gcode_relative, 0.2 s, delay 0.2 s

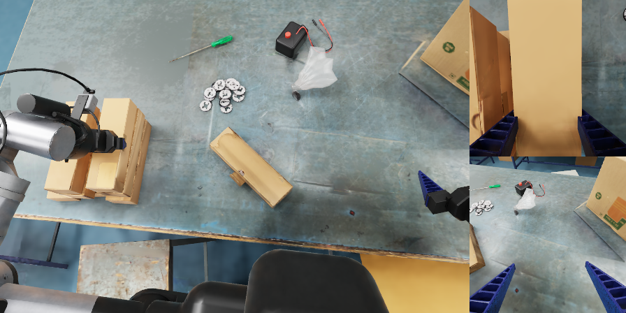R 340 -307 264, 78 24 -58, 29 -96 0, 103. L 389 461 135, 35 1 -94, 4 -100 0, 69. Camera 135 29 870, 31 13 -94, 10 -99 -10

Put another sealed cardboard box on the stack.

T2 G91 G1 X0.6 Y0.5 Z1.6 A-0.2 B-0.1 C0.2 S85.5
